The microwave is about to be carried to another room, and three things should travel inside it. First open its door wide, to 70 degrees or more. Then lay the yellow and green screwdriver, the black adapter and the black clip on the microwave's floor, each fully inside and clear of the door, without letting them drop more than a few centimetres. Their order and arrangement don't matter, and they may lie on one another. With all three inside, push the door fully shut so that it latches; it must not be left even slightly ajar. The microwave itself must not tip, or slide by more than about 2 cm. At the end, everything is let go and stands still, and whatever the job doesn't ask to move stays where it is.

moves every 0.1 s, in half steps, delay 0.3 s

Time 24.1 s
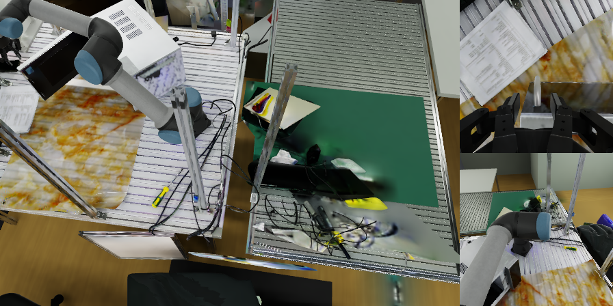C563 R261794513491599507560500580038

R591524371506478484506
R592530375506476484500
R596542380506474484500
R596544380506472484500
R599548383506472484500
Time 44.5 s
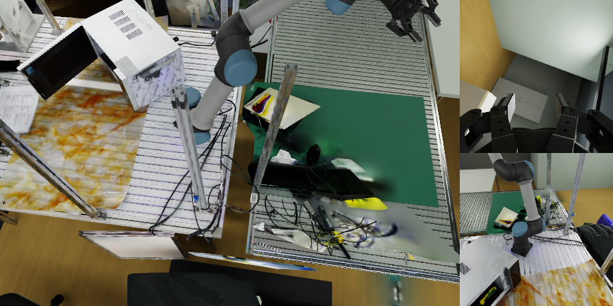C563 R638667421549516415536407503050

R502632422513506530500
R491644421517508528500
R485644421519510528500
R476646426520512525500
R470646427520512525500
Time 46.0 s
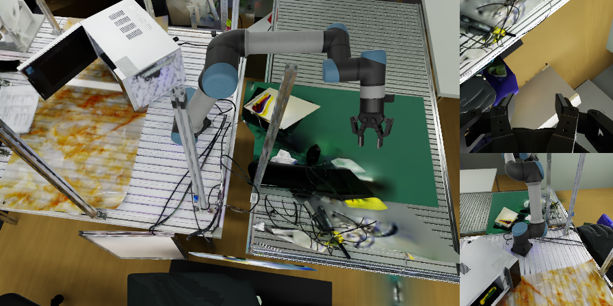C563 R623758381506569428574449456050

R420646461522530517500
R416648464520530517500
R413644467519532515500
R412644470519530515500
R409642473519532513500
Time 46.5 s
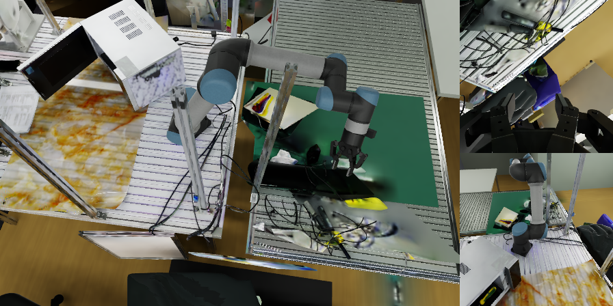C563 R606791373483580442567467434050

R405640474517534514500
R401638477516536512500
R400636479515536514500
R397634484514534513500
R398630486512536513500
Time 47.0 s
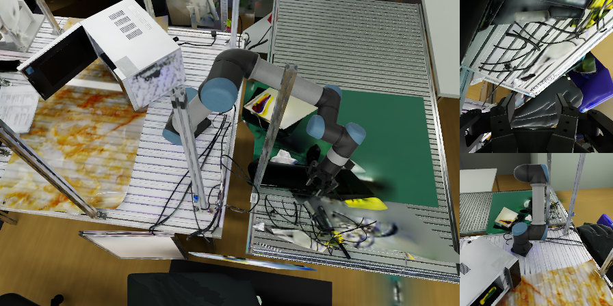C563 R586822367462584461551484415050

R410608491511530509500
R425590493509526508500
R447560497506518507500
R462546497504514505500
R480524497503506503500
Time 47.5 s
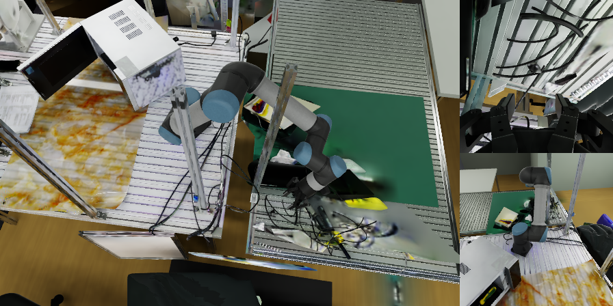C563 R564849364447583482528497404050

R491514497
R497504497
R497504497
R497504497
R497504497
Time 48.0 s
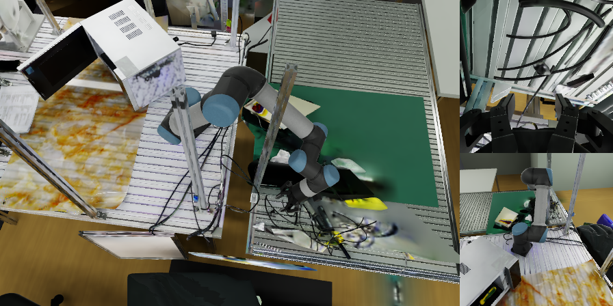C563 R558856364444582488521500402050

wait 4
R499504498502494499500
R499508496504488501500
R496514495509478503500
R496516493512472505500
R494522493516464506500
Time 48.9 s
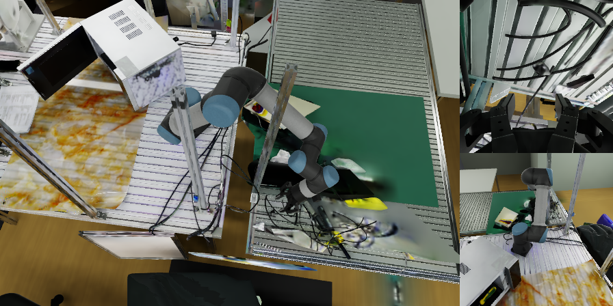C563 R558857364444582488523501403050

R494526493518460505500
R494530493518458505500
R493530492518458505500
R489536493514464506500
R488542493512468507500
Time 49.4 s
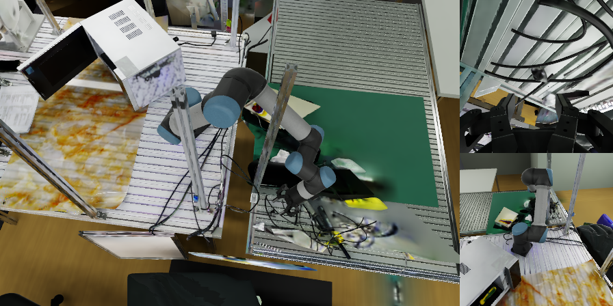C563 R557862362445582483546513412050

R486542494507482504500
R486538496505490503500
R487528498
R489524499
R493512498
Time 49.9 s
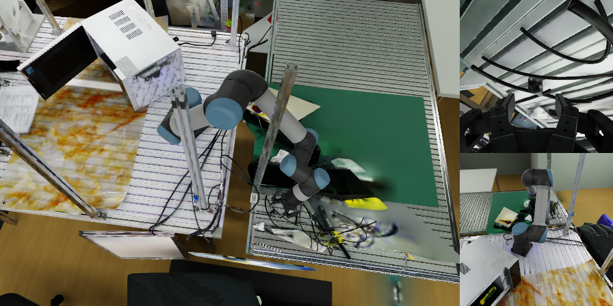C563 R555870360447582479564522427050

R496506499
R496502499
hold
hold
hold
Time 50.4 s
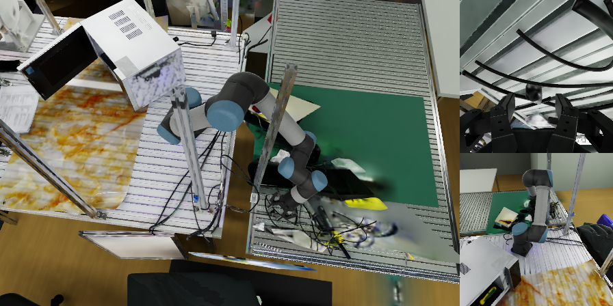C563 R554874359447582479565523427050

hold
R498500501500498500460
R500500500500498500460
R501500502500500500460
R502496501500500500466
R502496501499500498480
R502496501500500500482
R502496501500500500482
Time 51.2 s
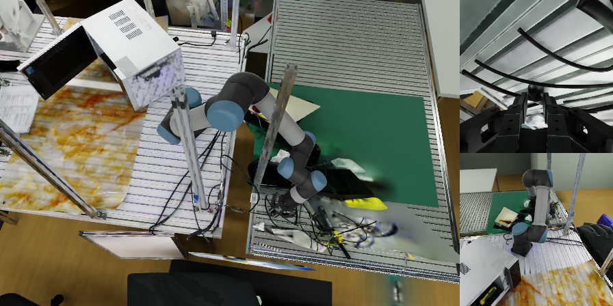C563 R553874359446582478565523428019

R504496501500500500482
R502500499
hold
hold
hold
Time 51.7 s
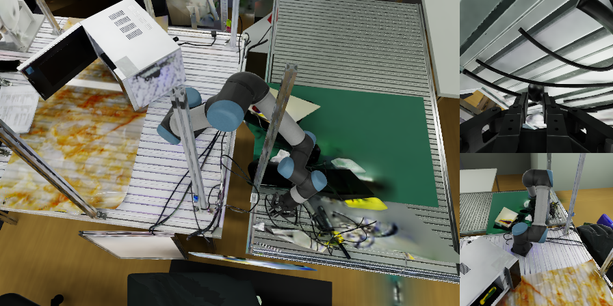C563 R553874359446582478565523428018

R504484501
R509468502
R521436508
R531414512
R533420513
R528440509
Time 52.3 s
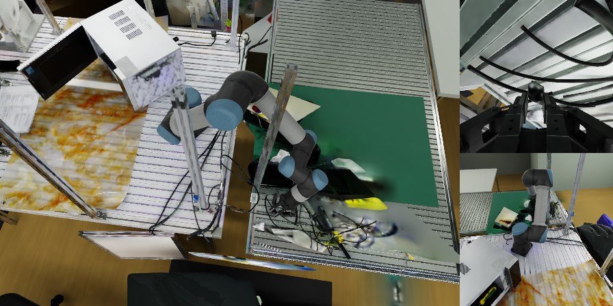C563 R554870359446582478565524428018

R514472506
R507486502
hold
hold
hold
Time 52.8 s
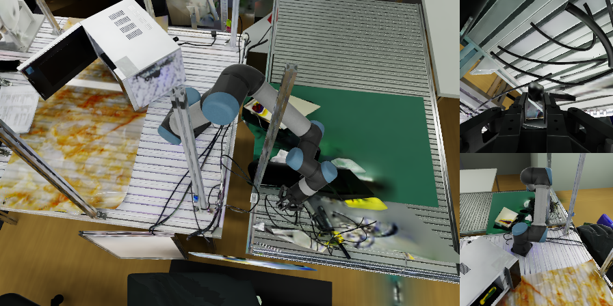C563 R559857362446582478565523428018

R502492514501498502490
R500486529502496506490
R498472565503490512490
R494462592505486517490
R488444629505480526490
R481436649505476530490
R471432665504474534490
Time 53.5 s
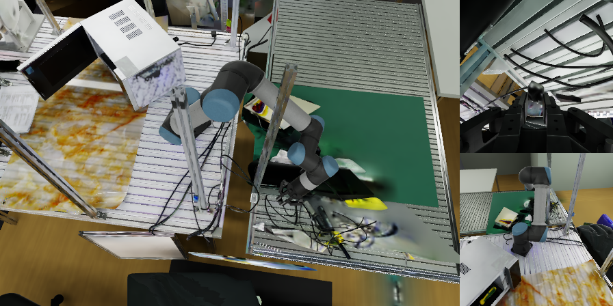C563 R559853369444579477567527431018

R464434667504474534490
R453438666502474535490
R444438664501472533490
R435440661499472534490
R430438658498472534490
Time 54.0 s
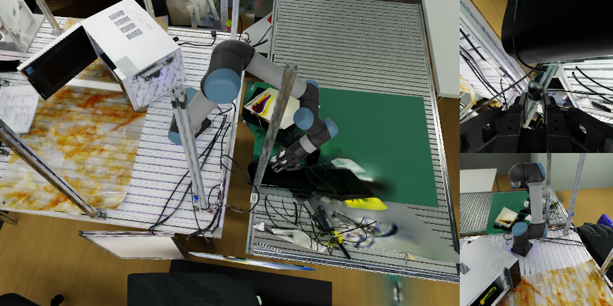C563 R554839404431565468569547445018

R422440654493474533490
R419438651493474531490
R412438647490472528490
R409436646488472524490
R404436641487472519490
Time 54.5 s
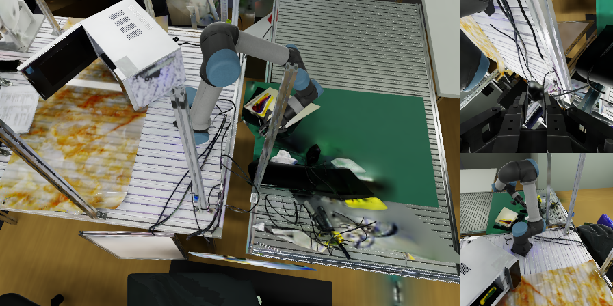C563 R539824441425544451565564459018

R401434638486472517490
R393436632487470512490
R390438630486470508490
R382440624490468503490
R379440619492466500490
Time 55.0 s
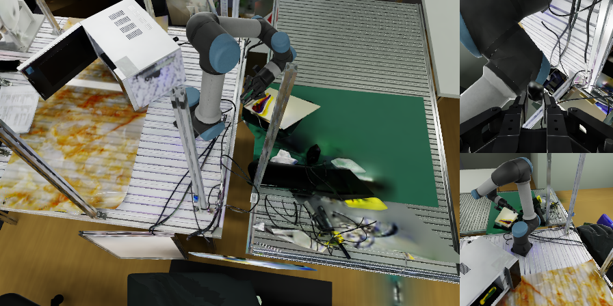C563 R517809474432527431562571467018

R370444609499464498490
R367446606503462497490
R358450598512458497490
R352452592513456496490
R344456579521452500490
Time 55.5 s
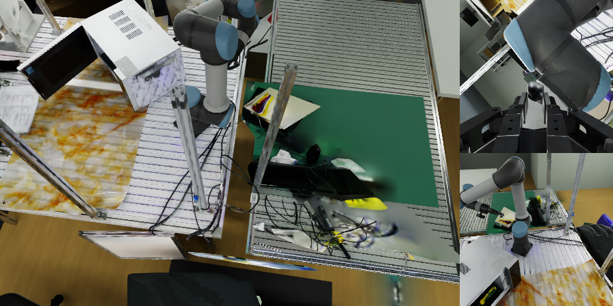C563 R489796502453522414568570480018

R342458572524450503490
R335464557530446510490
R331468550531444514490
R325474535533440521490
R322478525534438523490
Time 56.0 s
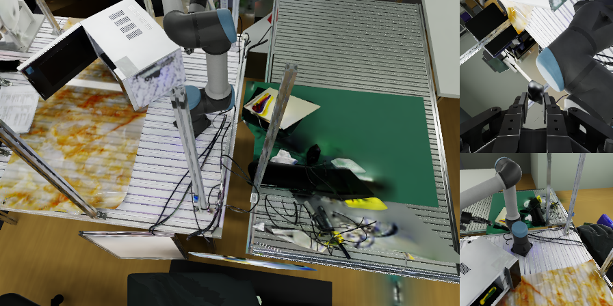C563 R455785521487536407569570517018

R320484511533436528490
R320488505533436528490
R319492495534434530490
R317496489536434529490
R317504481535434527490
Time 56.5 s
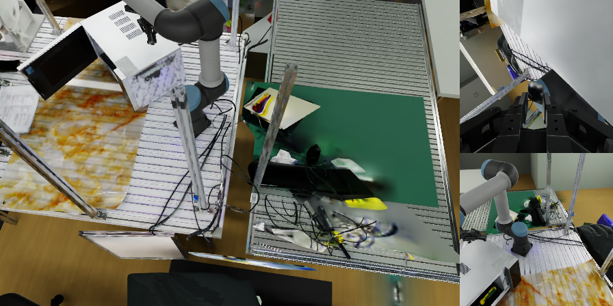C563 R414779527520560423536569563018

R318512478536434525490
R320532478539436520490
R323546481544436516490
R344588494551440502490
R362616507558444491490
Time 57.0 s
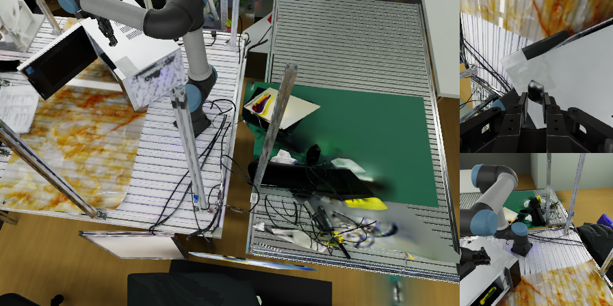C563 R373779524536584460482549585018

R399652524562452478490
R424664531565456473490
R483672541561468467490
R523666543557476468490
R588630558541496469490
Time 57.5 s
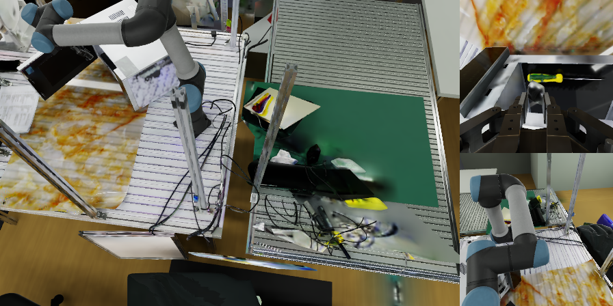C563 R341802524545588516444514582018

R622598566529510471490
R632564572517516478490
R618552567514514483490
R593536562507508489490
R581528555506508492490
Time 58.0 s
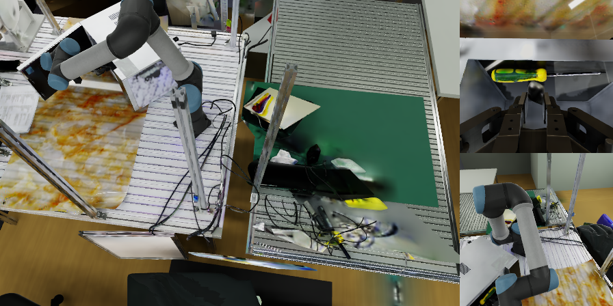C563 R354832536561563548438500579018

R562524546
R551524539
R538524530
R530522524
R524518518
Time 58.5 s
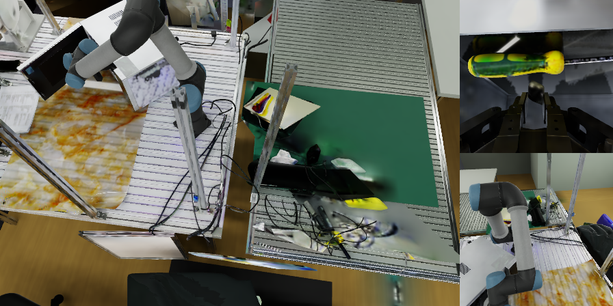C563 R373839548568556547443500582018

R519516515
R514510511499502498514
R508506506499502498513
R505504503499500498513
R503504503502500499507
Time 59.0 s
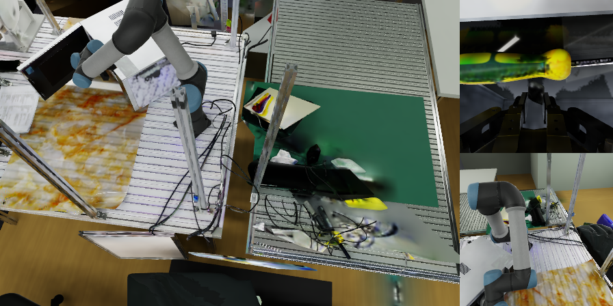C563 R378843552568556547443500582018

R503504503
R503502503
hold
hold
hold
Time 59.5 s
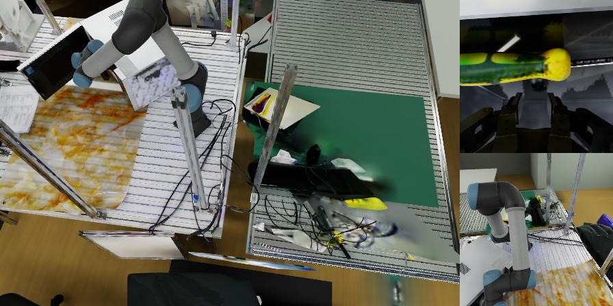C563 R379844553568556547444499583031

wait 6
R491492492
R481482485
R451468462498498501500
R428460446497496503500
R395456427493492506500
R378456419491490511500
R366450419486484517500
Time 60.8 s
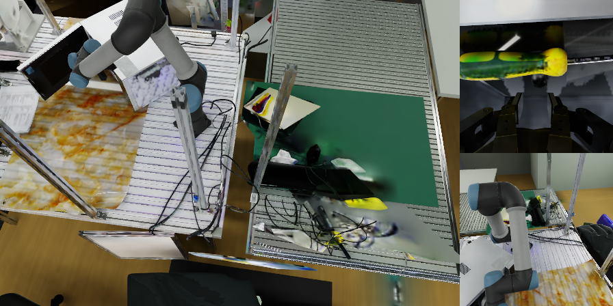C563 R374840549568556547443500582031

R365442423483482520500
R384416440478486523500
R402392452474494524500
R456362471468506526500
R492348481464516525500
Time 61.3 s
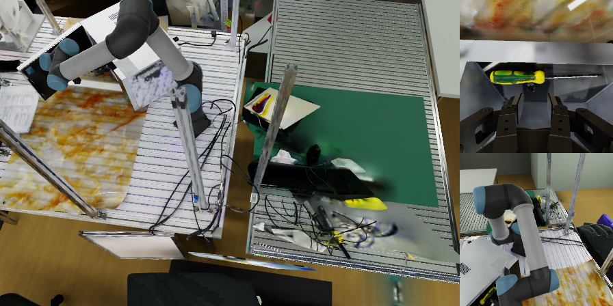C563 R347829533557567547435501576031

R546346493461526524500
R567354495464530521500
R606382500468540512507
R624404505470546505507
R647436511471554494511
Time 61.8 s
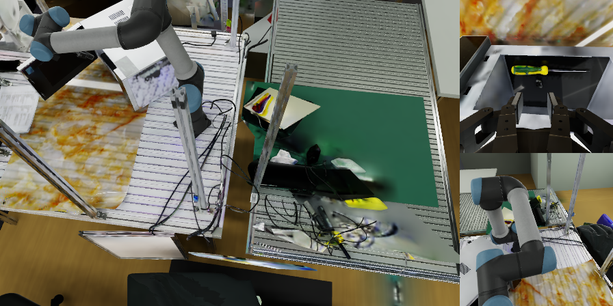C563 R343799528546586522443509581031

R653452511474556489505
R660470511478560482508
R659476509479560479500
R660484505480562475508
R659488501479562473505
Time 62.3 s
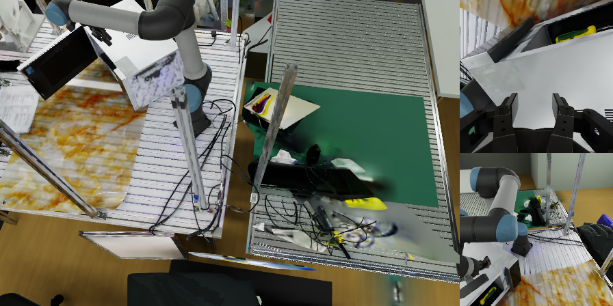C563 R373782530549586484478530593043

R660494497481562470509
R658496493481562470505
R659498487480560468509
R658500483480558468505
R656506477479556471510
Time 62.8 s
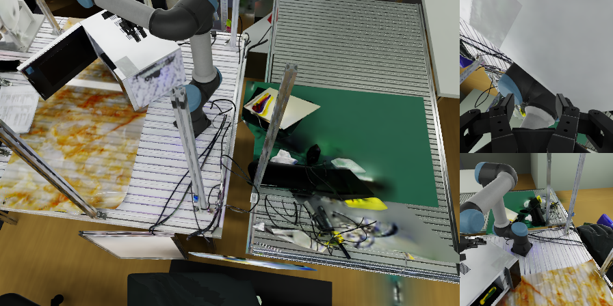C563 R410780531549569447532543585053

R654512471478554473506
R652518464477550478510
R650520458476546482505
R648526450477544486510
R645528447478542490506
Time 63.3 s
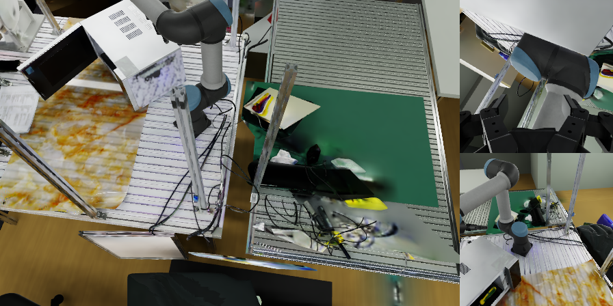C563 R446782527532547418574542553065

R641534442483538492511
R639536440484534494506
R638542436489532497509
R636546437491532498500
R636550437500530500500
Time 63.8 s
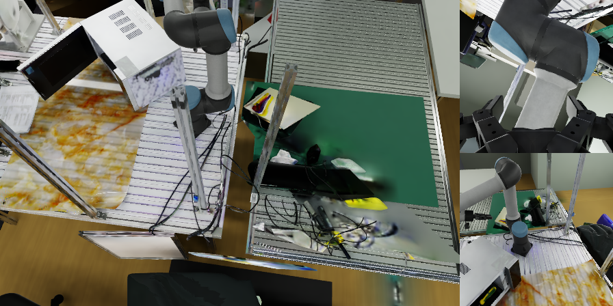C563 R479789516506530405590539518079

R634552440502528499500
R635556441508526498500
R636558443509524495500
R635558441512524492500
R633558442512522490500
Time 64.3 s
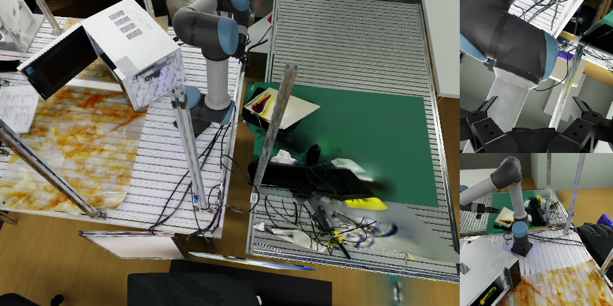C563 R511800501483527405592538494085

R632558438513522488500
R632560438515520487500
R630560432514520485500
R630560432514520483500
R627560429511518480500
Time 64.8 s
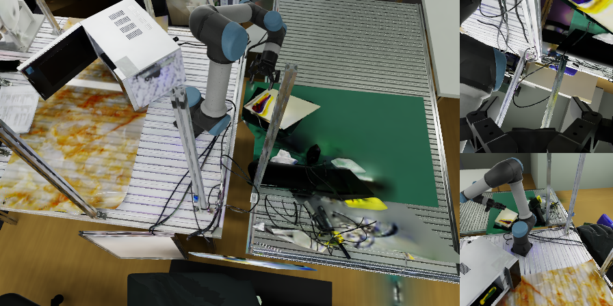C563 R542814487468537413592533480085

R627562427513516480500
R624564424510514478500
R625564421508514479500
R620568419506514479500
R617570417505512480500
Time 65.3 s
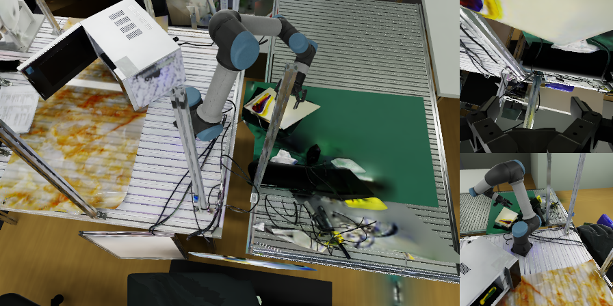C563 R571829471463551422593522470085

R609574418503510480500
R605576419501508481500
R583570430500504485500
R567560443499502488500
R543542462498500492500
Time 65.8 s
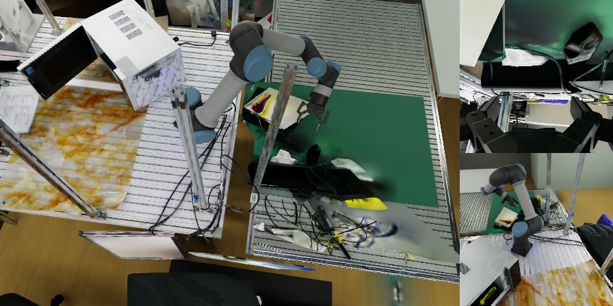C563 R597845452464560428592508461085

R532530474498502494500
R515514487
R507504496
hold
hold
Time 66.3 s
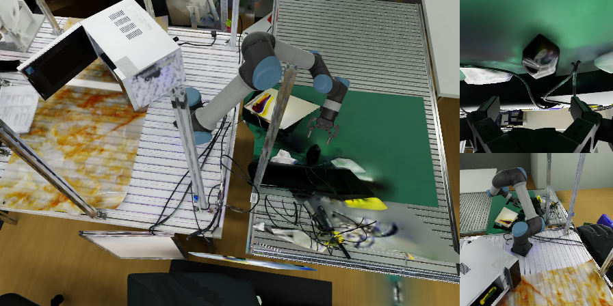C563 R609856441468561428591501459085

hold
R500508494500498500500
R499520488500496500500
R492542473500492500500
R487558464500490500500
R487562464500492500500
R490556472
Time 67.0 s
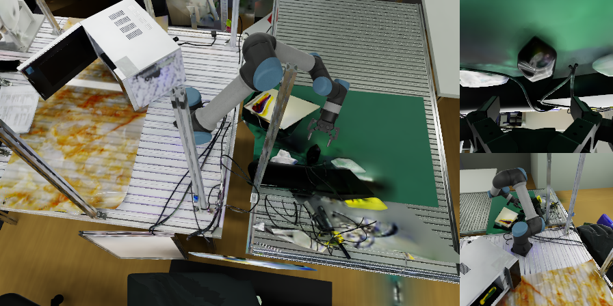C563 R609859439469562428592500461085

R492544481
R491536484
R493526490
R493522492
R496514495
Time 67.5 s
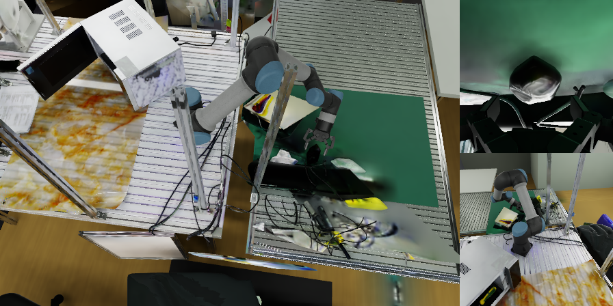C563 R607871433472562426593500464085

R497508497
R498502499
hold
hold
R499502498500498500460
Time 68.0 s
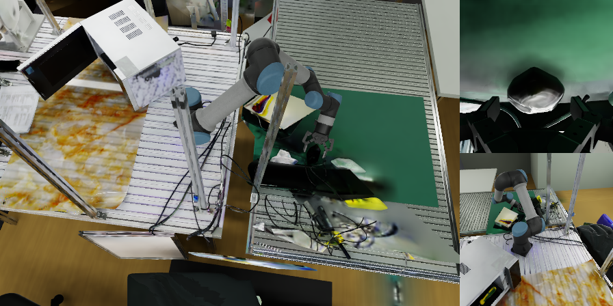C563 R607874432472562426593500464085

R499500498500498500460
R500500500500500500460
R501498502500500500460
R500498500500500500460
R500498500500500500460
R501498502500500500460
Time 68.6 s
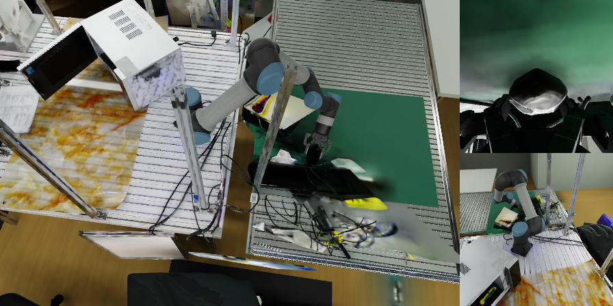C563 R607874432472561426594500465060

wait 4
R503492503
R503484503
R504474507
R505468509
R506462513
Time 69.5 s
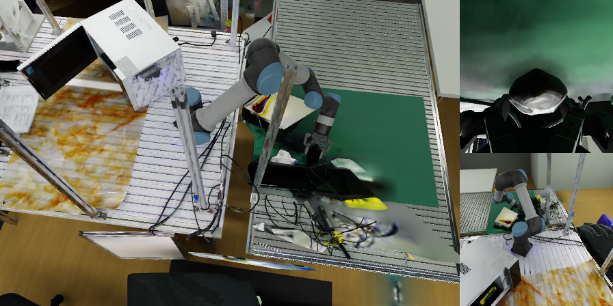C563 R606874432472561426594500465060

R508458512
R510446520
R512434526
R510442526
R508454521
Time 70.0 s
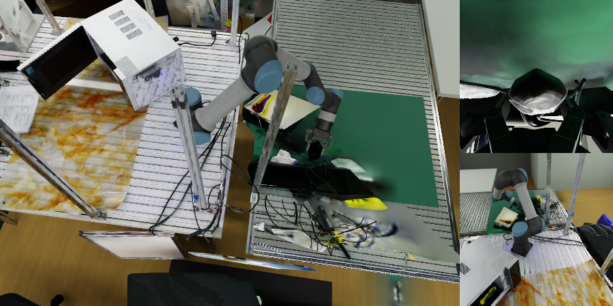C563 R607866433472561426594501465060

R505478511
R504486507
R503496503
R503496503
R502498501
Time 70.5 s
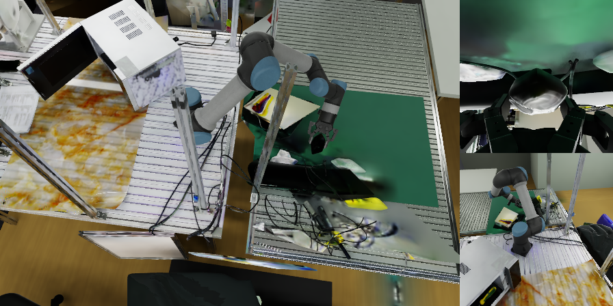C563 R609857437472561426594501465060

R502498501
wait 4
R492488509
R482478518501500504490
R460454535500500508490
R443438548501498512490
R414414569501496516490
R395406583500492521490
R377404593497490526490
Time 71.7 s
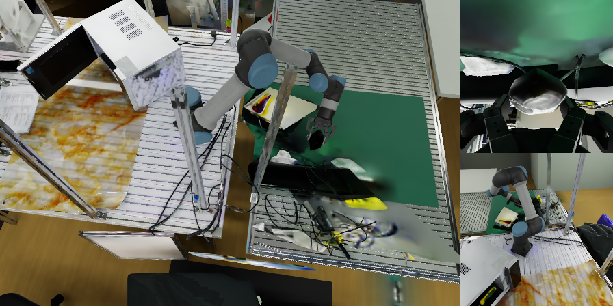C563 R605851442470561426594503465060

R371412594495488526490
R365420594494488529490
R363424593491488528490
R358428590490486528490
R355430589489486526490
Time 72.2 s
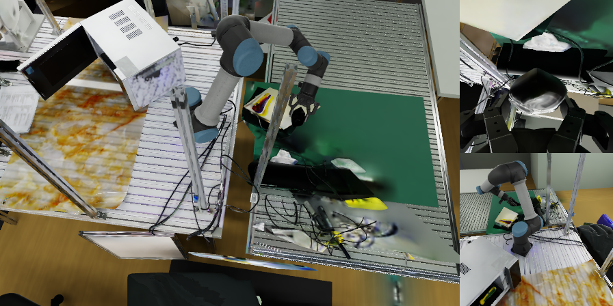C563 R579830461465554423594520472060

R354432585488484524490
R353432583488484522490
R350432578487482520490
R349434576487484519490
R346434572487482514490
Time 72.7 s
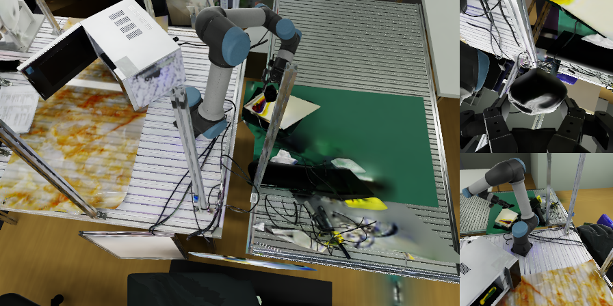C563 R547813482465540416591537480060

R346436571489482512490
R342438565490480509490
R343440561492480507490
R340442560497478505490
R340444558501478504490
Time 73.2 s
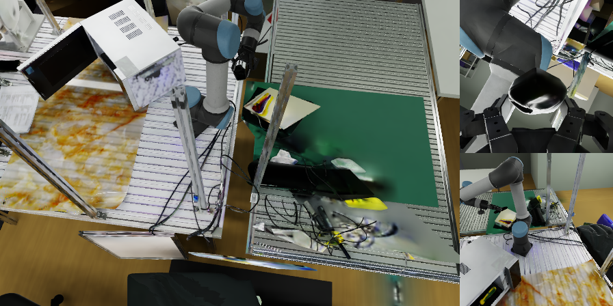C563 R512798500473528408588547489060

R337450554507474504490
R334454553509474503490
R331460548517470508490
R329464544519470509490
R326470532525466514490
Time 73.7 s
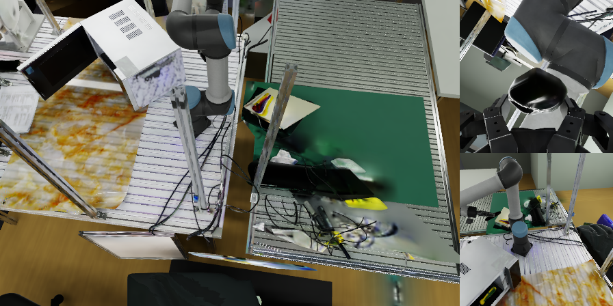C563 R475785513489528405586550505060

R325474529525466515490
R322480517528462519490
R322484513529462521490
R320490503528460525490
R318492497529458527490
